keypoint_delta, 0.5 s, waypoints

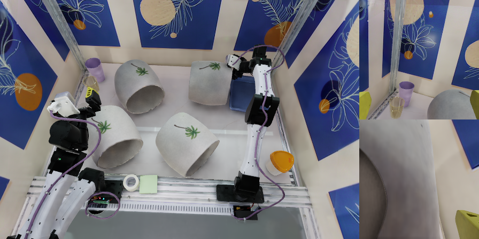R 262 776 795, -65 54 54, 25 -52 82, 64. L -357 557 439, -22 -16 96, 97 -17 19, 93. Camera 930, 1 86 51, 100 -1 0

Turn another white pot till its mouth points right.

R533476481499504494501501502 L500500500
